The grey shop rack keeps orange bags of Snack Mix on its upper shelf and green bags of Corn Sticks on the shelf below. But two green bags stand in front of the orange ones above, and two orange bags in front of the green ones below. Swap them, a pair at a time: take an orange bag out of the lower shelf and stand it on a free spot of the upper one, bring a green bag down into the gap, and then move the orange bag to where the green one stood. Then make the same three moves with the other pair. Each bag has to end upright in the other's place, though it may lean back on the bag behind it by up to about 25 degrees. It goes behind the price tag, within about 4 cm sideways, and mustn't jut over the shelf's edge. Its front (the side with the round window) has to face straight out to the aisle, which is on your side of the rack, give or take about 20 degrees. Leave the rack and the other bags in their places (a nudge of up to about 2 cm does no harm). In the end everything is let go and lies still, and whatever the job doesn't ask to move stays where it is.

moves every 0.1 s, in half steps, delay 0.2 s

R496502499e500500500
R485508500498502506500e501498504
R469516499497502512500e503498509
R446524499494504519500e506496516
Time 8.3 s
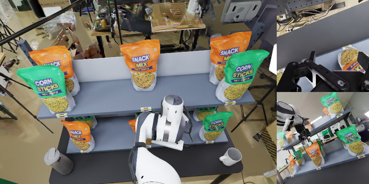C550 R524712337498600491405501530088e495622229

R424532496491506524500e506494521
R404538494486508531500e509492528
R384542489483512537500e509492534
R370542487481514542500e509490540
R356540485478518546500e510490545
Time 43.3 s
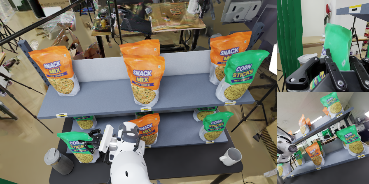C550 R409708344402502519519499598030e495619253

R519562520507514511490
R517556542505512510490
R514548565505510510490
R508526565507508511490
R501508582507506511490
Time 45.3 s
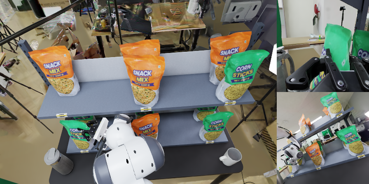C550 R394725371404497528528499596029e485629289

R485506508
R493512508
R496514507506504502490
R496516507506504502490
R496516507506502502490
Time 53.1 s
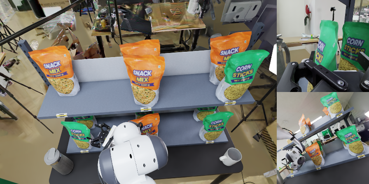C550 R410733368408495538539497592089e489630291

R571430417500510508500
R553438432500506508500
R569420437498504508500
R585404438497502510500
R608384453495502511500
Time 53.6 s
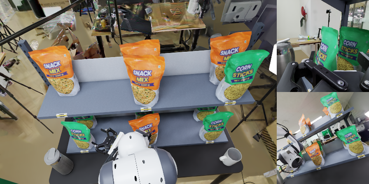C550 R422727358410494544544497590089e493623277

R620370462495504511500
R623364472495504511500
R619366477495502509500
R615372478494502507500
R612378481494502507500
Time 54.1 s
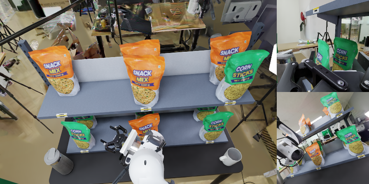C550 R441709355411491544545500590089e498619255

R611382483494502507500
R608384486494502507500
R608382488493500508500
R605378490493500508500
R605378491493498510500
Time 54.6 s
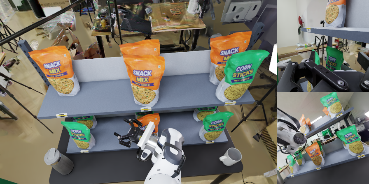C550 R463689355412491546546502589089e499621233

R605378491495496511500
R603380491495496511500
R604382493493496510500
R604384495493494510500
R604386495493494508500
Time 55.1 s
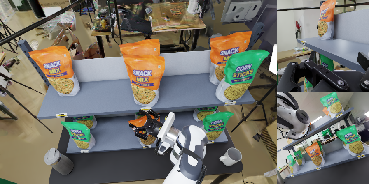C550 R484668356413490549549504587089e497623225

R603388497493492508500
R606392500493492508500
R607396505491492508500
R608398509491492508500
R602402530491492508500
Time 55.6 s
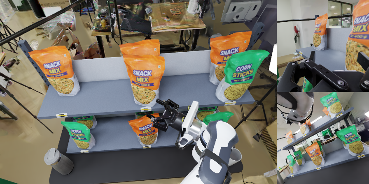C550 R505647356414488550550507586089e499623227

R595408551491492508500
R567434564491490508500
R540454568493490508500
R519472564495490509500
R507478552497490510500
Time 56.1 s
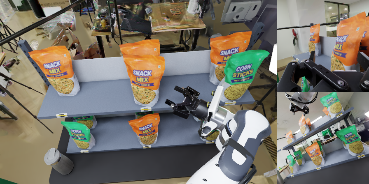C550 R523631361415489552551510586089e504620237

R503478540499492510500
R500476529499492510500
R499476523499492510500
R498476520499492510500
R498478520499494510500
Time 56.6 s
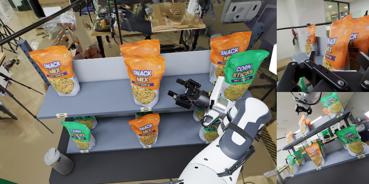C550 R526630370414490551550511586089e507619246

R496478520499494510500
R495480515499494510500
R495482511501494511500
R494482507501494511500
R493484504501494511500
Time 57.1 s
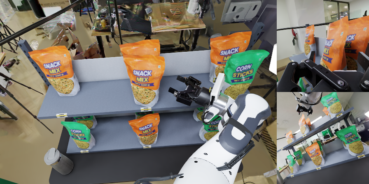C550 R526629372414490551550512586089e507619249

R491484502501494511500
R491484502501494511500
R493486502500494508500
R498492501498496506500
R500496500
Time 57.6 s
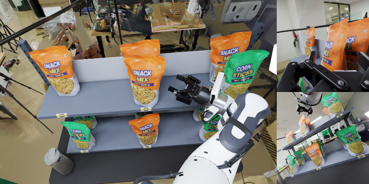C550 R526627373414488550548513587089e508619250

hold
hold
hold
hold
hold
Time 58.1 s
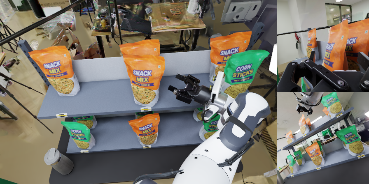C550 R526627373414486548547515587089e508619251

hold
R492490527501496498500
R484482554501494498500
R484484554
R465492563
R448498562
R435498564500498500500
R425498563
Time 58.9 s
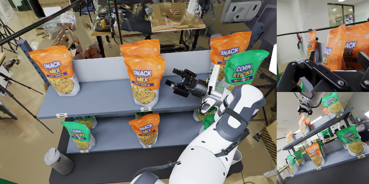C550 R522624380412486545544514589089e509619255

R426500559
R435502552499506498500
R448502541499506498500
R462502530499508498500
R480500519501508498500
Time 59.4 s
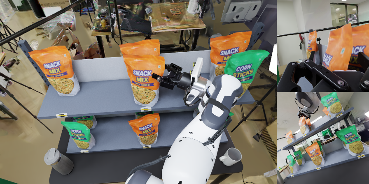C550 R508623389411486542541514590089e508619258

R492500512501508498500
R498500508501508498460
R500500506501508498460
R501500504501508498460
R501500504501508498460
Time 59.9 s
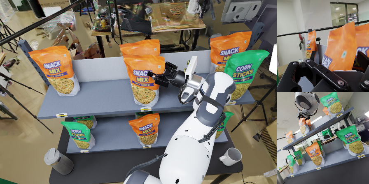C550 R504624392411486543541515590082e507619259

R499500502501506498460
R498502499500504500460
R497504497500502500460
R499506496500500500460
R499504496502500501467
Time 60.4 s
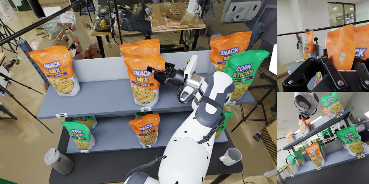C550 R504623393412487545544514589037e507619258

R499504498502500501471
R499504498502498501472
R498504499500498500472
R498504499500498500472
R498504499
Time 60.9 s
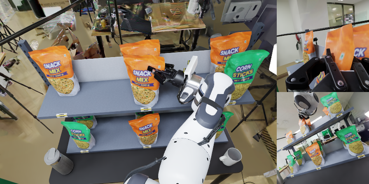C550 R504623392412486546544514589028e507619257

R498504499
R498504499
R499504498
R497480497
R497454495
R497454495
R499456496
R505458497
R509460497
R509464497
